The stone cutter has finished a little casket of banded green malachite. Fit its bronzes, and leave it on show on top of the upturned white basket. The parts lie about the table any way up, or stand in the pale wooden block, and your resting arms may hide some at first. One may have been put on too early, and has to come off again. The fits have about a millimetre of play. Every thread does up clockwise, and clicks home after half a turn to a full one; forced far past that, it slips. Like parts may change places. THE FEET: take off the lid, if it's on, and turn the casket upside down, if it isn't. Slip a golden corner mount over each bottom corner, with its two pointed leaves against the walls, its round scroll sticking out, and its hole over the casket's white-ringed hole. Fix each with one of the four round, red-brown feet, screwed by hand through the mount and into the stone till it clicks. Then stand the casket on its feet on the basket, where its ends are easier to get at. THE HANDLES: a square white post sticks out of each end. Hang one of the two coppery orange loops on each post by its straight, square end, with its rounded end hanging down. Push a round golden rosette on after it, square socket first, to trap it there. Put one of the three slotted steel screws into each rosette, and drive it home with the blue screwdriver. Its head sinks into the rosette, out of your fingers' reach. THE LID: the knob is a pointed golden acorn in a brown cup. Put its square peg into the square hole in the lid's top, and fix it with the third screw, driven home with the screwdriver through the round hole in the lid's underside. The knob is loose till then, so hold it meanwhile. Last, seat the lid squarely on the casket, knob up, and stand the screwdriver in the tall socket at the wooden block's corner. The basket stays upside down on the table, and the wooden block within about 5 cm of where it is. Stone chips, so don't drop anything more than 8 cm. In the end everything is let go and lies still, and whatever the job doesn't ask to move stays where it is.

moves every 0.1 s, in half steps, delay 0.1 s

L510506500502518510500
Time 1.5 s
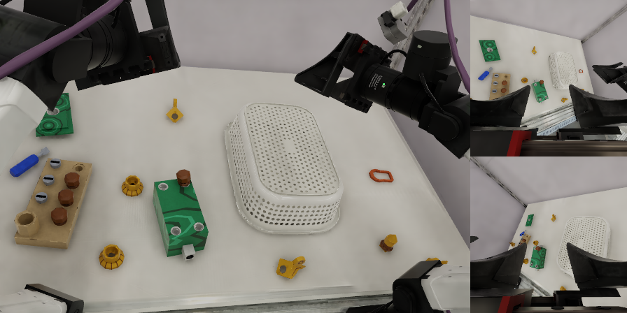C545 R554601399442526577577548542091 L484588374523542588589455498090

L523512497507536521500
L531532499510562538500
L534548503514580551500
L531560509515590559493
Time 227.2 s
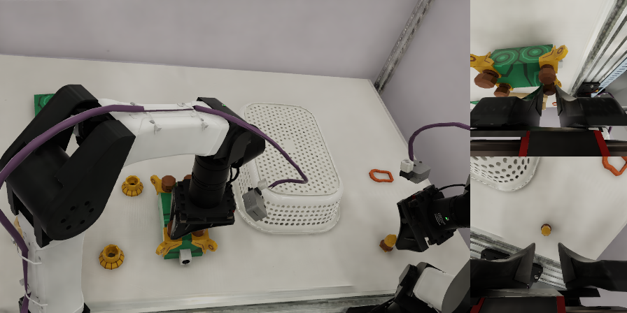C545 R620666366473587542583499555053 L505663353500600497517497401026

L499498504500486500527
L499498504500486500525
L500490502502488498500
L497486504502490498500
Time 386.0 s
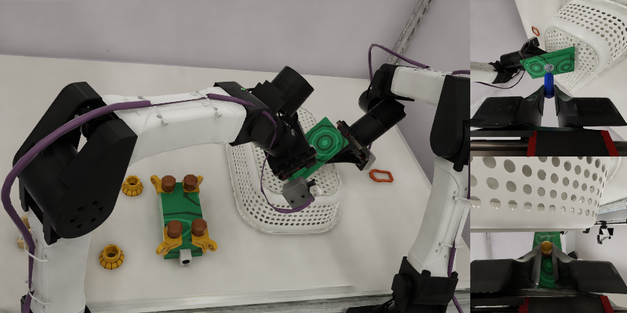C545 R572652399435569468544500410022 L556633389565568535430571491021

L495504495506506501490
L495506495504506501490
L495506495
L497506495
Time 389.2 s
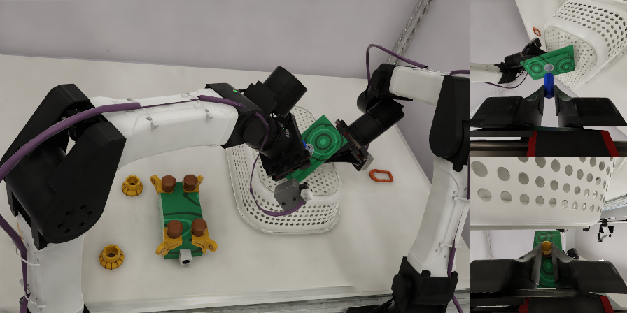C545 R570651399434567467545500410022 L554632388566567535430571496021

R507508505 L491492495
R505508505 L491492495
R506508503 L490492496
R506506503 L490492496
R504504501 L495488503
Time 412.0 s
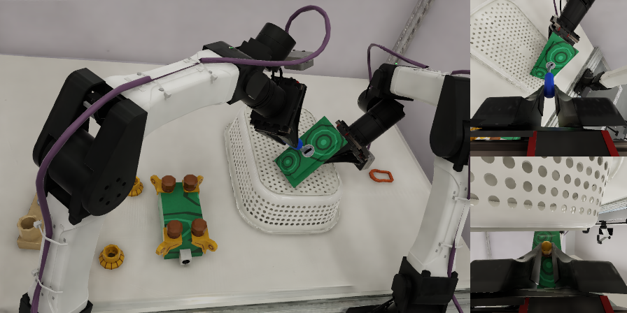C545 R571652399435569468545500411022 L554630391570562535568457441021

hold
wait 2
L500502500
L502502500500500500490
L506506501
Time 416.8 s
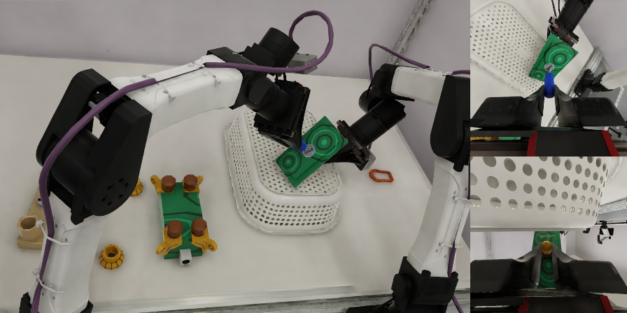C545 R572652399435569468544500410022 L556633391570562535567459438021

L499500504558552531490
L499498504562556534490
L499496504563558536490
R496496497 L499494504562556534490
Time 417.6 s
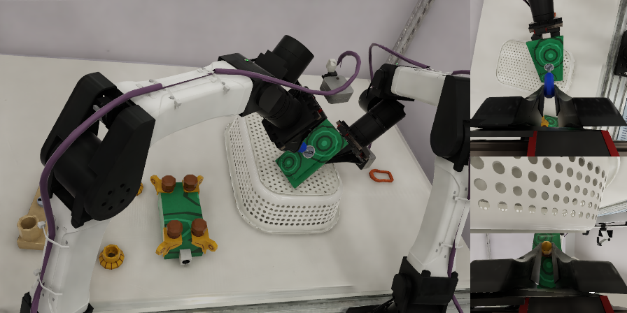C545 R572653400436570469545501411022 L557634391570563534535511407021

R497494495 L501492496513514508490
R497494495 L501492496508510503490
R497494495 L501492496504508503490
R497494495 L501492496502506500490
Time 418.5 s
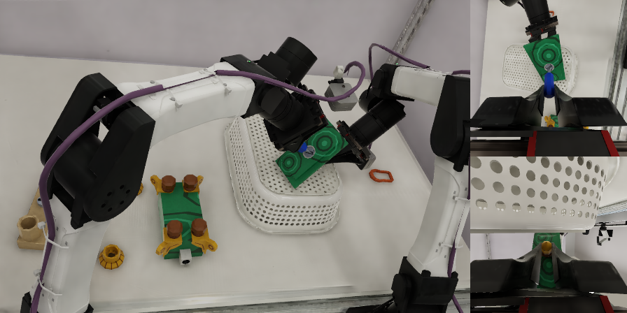C545 R572653400436570468545501411022 L557633391569564534529518406021

R498496500 L500494498
R498496500 L500494498
R498496500 L500494498
L500494498
L500494500
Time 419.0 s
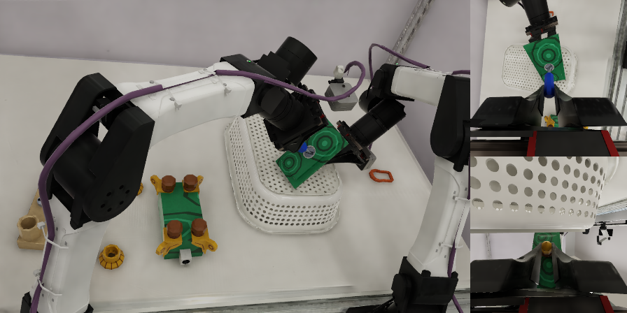C545 R572653399436570468545500411022 L557633391569564534529518406021

L500494500
L500494500
L500494500
L500496500
L500494500
L502496502504504501490
L503498505504502501490
L503496507517514509490
L503496507530526515490
L503496507545540521490
L505496507557550527490
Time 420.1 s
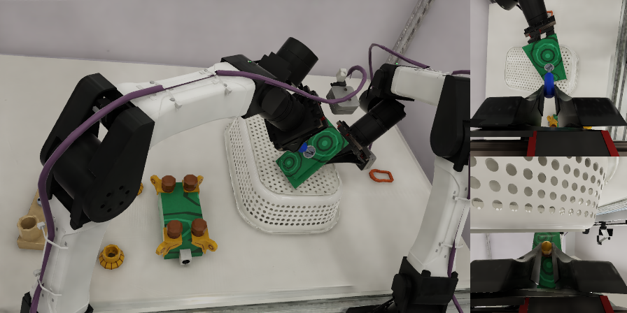C545 R572653399436570468545500411022 L557633391569564534521527406021

L505496505558552527490
L505498505558552527490
L504502503545542521490
L502506500534532515490
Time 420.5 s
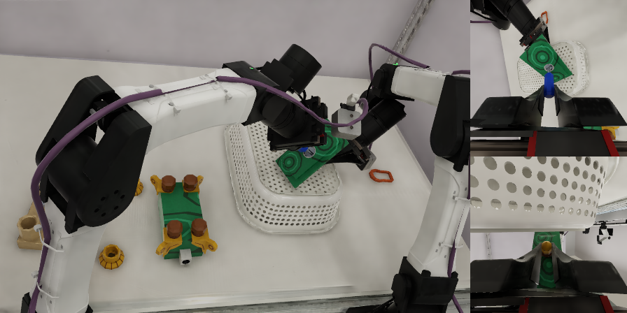C545 R572652399436570468545500411022 L557633390569564534495551414021

L502506500521520509490
L502506500511512506490
L502504500505508505490
L502504500504506503490
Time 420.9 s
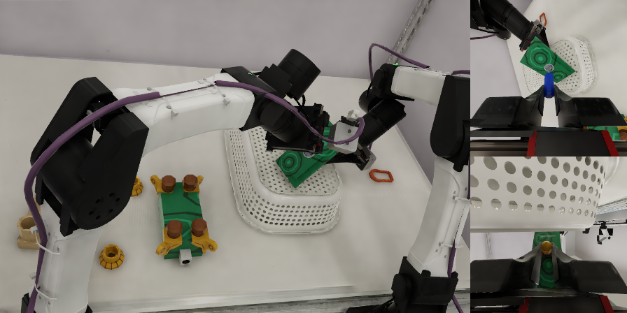C545 R572652399436570468545500411022 L557633390569564534488556418021

L502504500504504503490
L502504500
L502506500
L502506500
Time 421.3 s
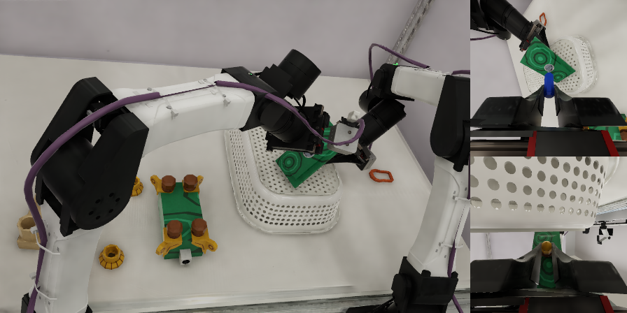C545 R572652399436570468545500411022 L557633390569564534487557419021

L502504500
L502506500
L502506500
L502506500
L502504500
L502506500498502500490
L500506500494498497490
L502506500494498497490
L502504500492498497490
L502504500492498497490
L502504500494498497490
L498504498494498499490
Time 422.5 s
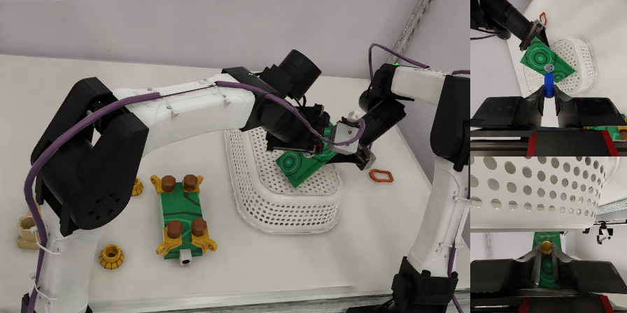C545 R572652399436570468545500411022 L557633390568564534488557419021

L495502495494500499490
L489496492494500499490
L483490489494500499490
L481488489494500499490
L481486489494500497490
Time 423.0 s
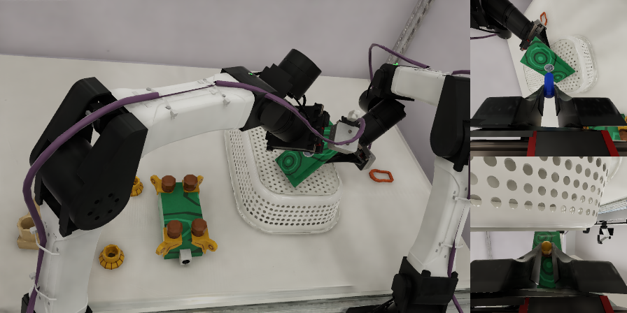C545 R571652399434568468544500410022 L556632390568564535488557419021

R502506500 L483490489492500499490
R506508503 L485494490492500499490
R506510503 L487494492492500499490
R508510503 L487494492492500499490
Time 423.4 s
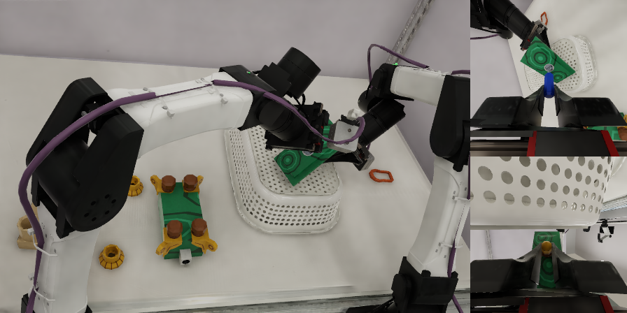C545 R571651399434567467544500410022 L556632390568564535488557419021

R506510503 L487494492492500499490
R506508503 L487494492492500499490
R506508503 L489494492492500499490
R506508503 L491494491494502499490
R508508503 L494494489494502499490
R509508505 L495494491
R509508505 L497494493
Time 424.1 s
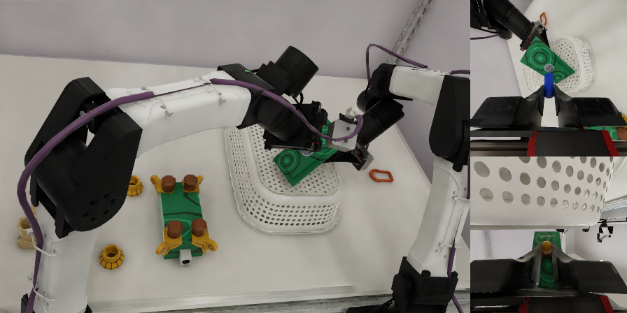C545 R570651399434567467545500411022 L556632389569564534488556418021

R509508505 L497492495
R507508505 L497494495
R507508505 L497494495
R507508505 L496494497
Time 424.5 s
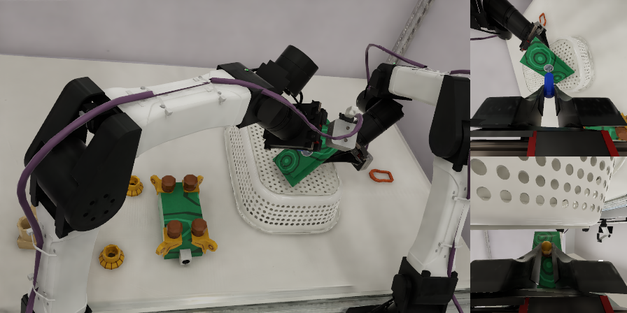C545 R570651398434567466545500411022 L555632389569564533488555417021

R507508505 L496494497
R507508505 L496496497
R507508505 L498496498
R505506505
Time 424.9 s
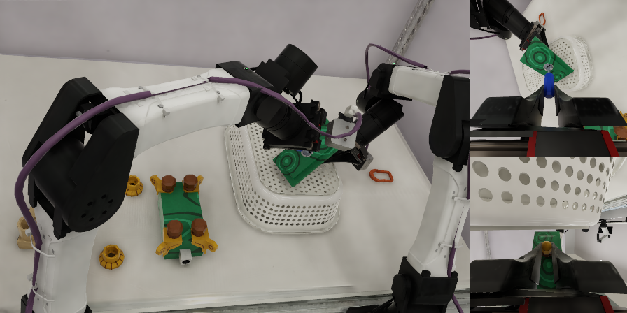C545 R571652399435568467545501411022 L553633386567568530487551415021

L512490516509500493490
R499502496 L518478527516498490490
R499502496 L520476529516498488490
R499502496 L520476527516498488490
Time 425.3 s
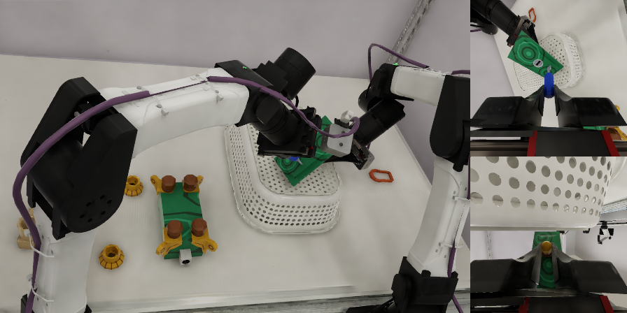C545 R571652400434568468544501410022 L552634385566570528485548414021

R499502496 L516478527516498490490
R501502496 L515482523513498492490
L509486518511498494490
L506490513509498497490
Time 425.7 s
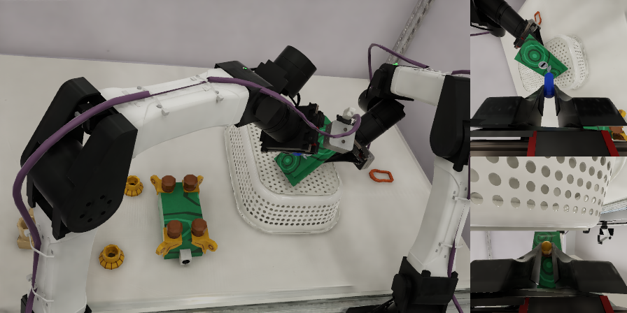C545 R571652400434569468544501410022 L554632387568566531487552416021

L503496509
L501496504
hold
hold
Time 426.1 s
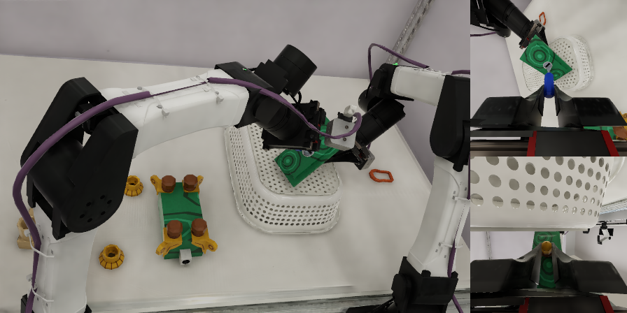C545 R571652400435569468544501410022 L554631389569565534489555417021

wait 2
L485496490495500503490
L471490479491500507490
L427486462482488513490
L389480446473478518490
L344472437466464521490
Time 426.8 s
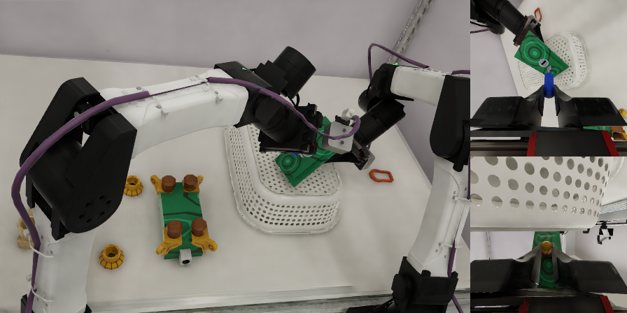C545 R571652400435569468545501410022 L551633386565569531487551415021

L314478433462452524490
L305500427457448528490
L304526423451448531490
L308548419448450532490
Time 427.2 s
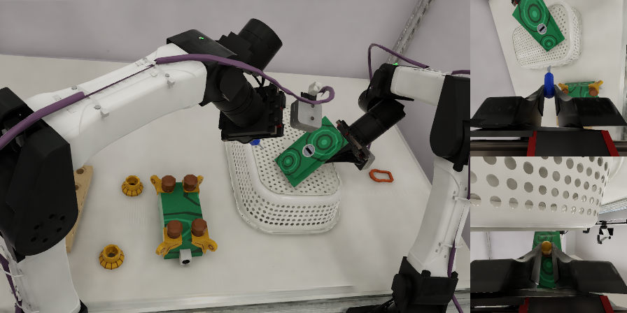C545 R571652399435569468545500410022 L528624381554576536502542409021

L310556420448450532490
L313558416448452532490
L315554414451452531490
L317552415453452529490
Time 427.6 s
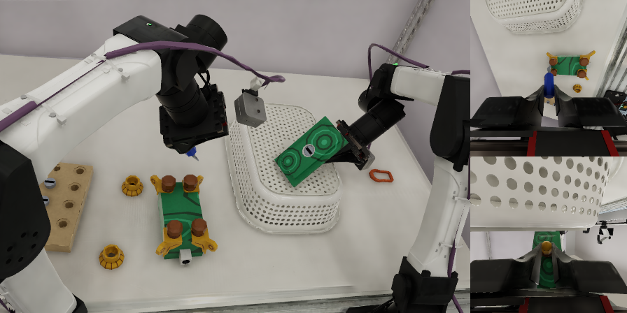C545 R571652399435569468545500410022 L497630373533589531523524406021

L319552415453454529490
L321550415453456529490
L323550416453460529490
L325550416453460529490
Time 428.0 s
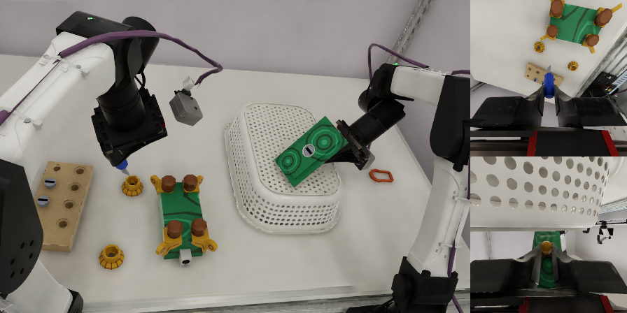C545 R571652399435569468545500410022 L473636368517596524543514411021

L329546417453460529490
L348548426458464524490
L367554433459466518490
L420562441462480508490
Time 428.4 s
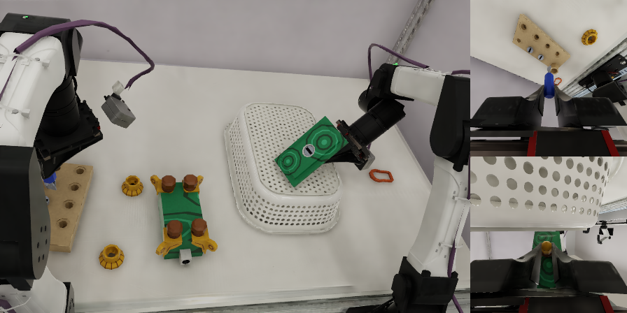C545 R571652399435569468545500410022 L444642360499599510565508425021

L467560452469490501490
L497540467480498497490
L506524477486500496490
L505512481488500496490
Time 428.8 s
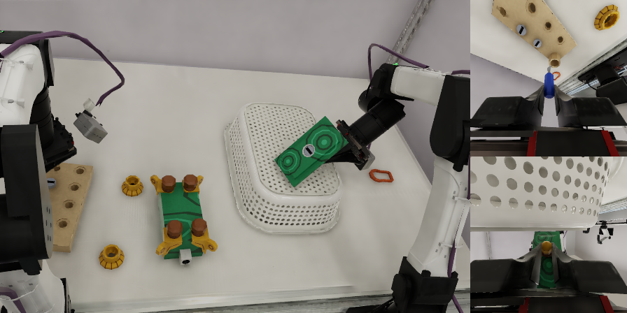C545 R571652399435569468545500410022 L439648356497600503569504428021

L507510479488502496490
L508510477486502496490
L508510477486502496490
L506510477486500496490
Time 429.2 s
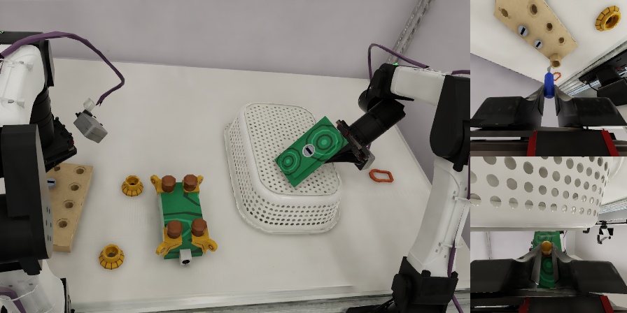C545 R571652399435569468545500410022 L439649356497600503569504428021

L505508479488500498490
L505506483490500498490
L504502488494500499490
L501500492
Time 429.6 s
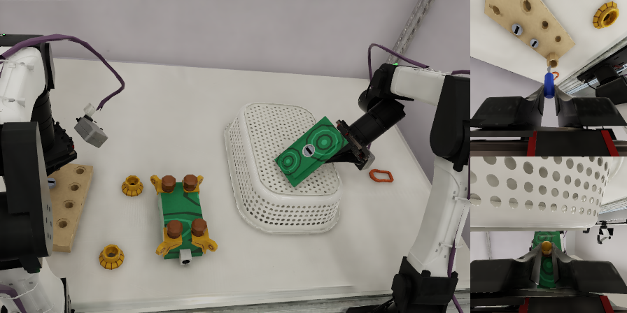C545 R571652399435569468545500410022 L439650354498600499569500428021

hold
hold
hold
hold
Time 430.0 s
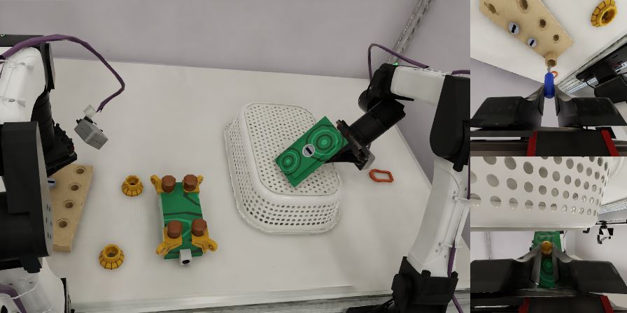C545 R571652399435569468545500410022 L439650354498600498569499428021

hold
L506498501505496493490
L514498502510494487490
L510500502510494489490
L505502505509496493490
L501506508510498498490
L500510512512498500490
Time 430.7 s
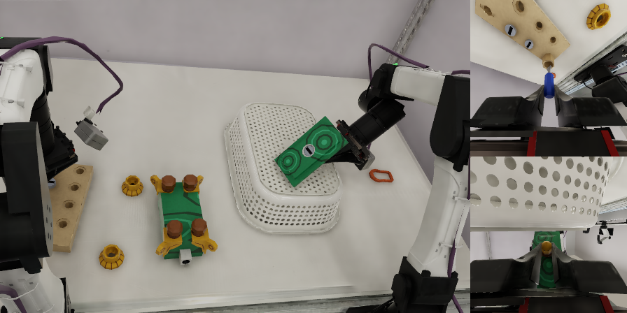C545 R571652399435569468545500410022 L441651353502600497570496428021

L500516514512498500490
L497518518514498500490
L497520520514498500490
L497520518514498500490
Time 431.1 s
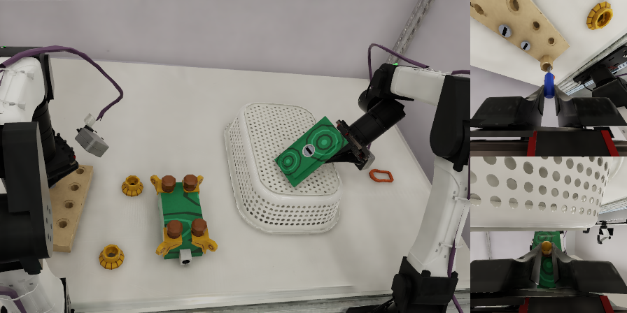C545 R571652399435569468545500410022 L441655352502600496570496428021

L497518518512498500490
L498514516512498500490
L498508514510498500490
L498504512510498500490
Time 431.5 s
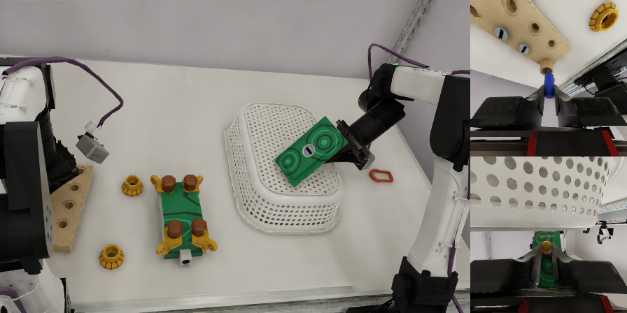C545 R571652399435569468545500410022 L441658352502600496570496428021

L498500512510498500490
L498498512510498500490
L498496512510498500490
L498494512510498500490
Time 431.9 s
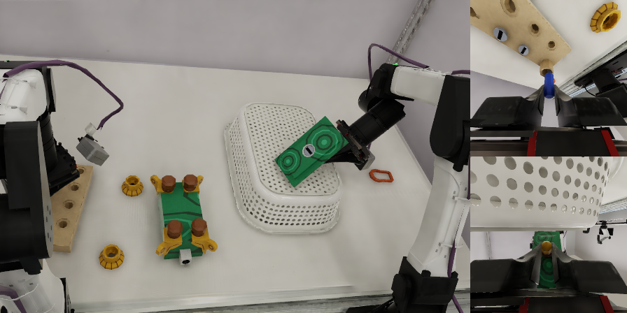C545 R571652399435569468545500410022 L441659352502600496570496428021

L498494512510498500490
L498494512508498499490
L500496510506500499490
L501498508
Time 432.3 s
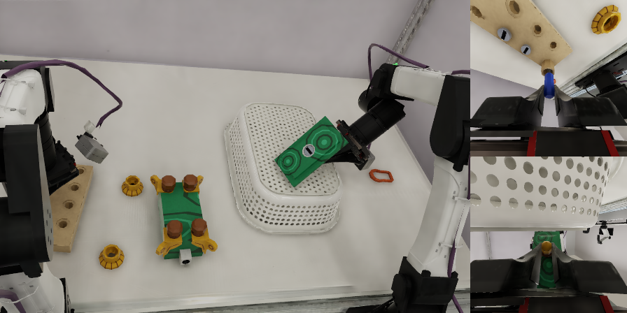C545 R571652399435569468545500410022 L441659352503600499570498429021

L501500506
hold
hold
hold
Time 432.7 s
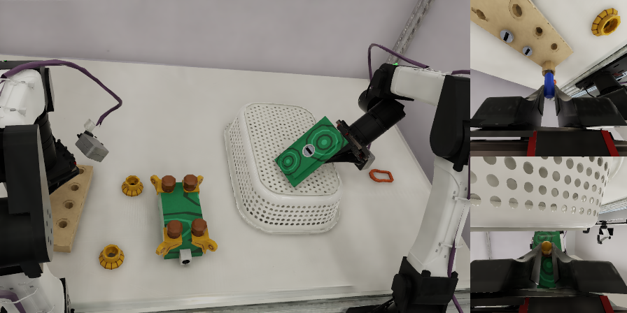C545 R571652399435569468545500410022 L441659353503600501570498429021

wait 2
L499502504
L499506504
L499510506502500500490
L499512504
L500516502
L501516496
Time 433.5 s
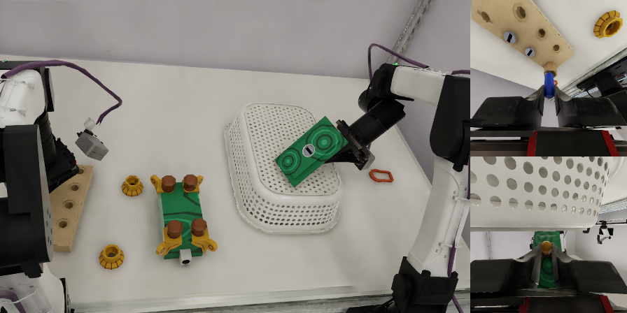C545 R571652399435569468545500410022 L441659354502600502570500429021

L501514494496500499490
L501512494
L501510496
L501510494
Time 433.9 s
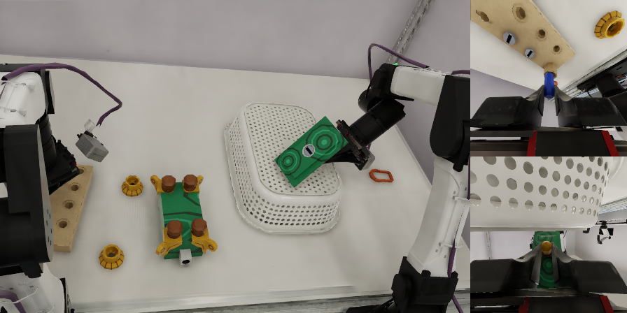C545 R571652399435569468545500410022 L441660354502600503570500429021

L501510494
L501508494
L501508494
L501506496
L501506496
hold
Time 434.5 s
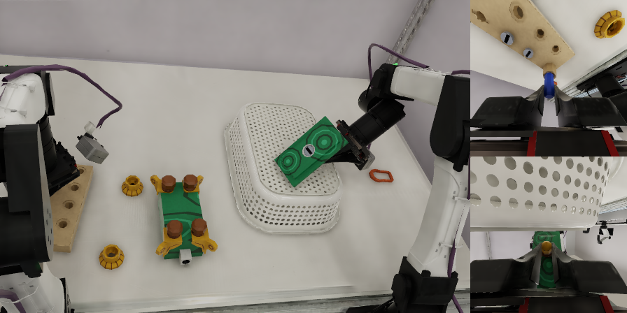C545 R571652399435569468545500410022 L441661354503600501570499429021

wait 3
L500500502
L499502504
L499506504
L499510506
L499514506
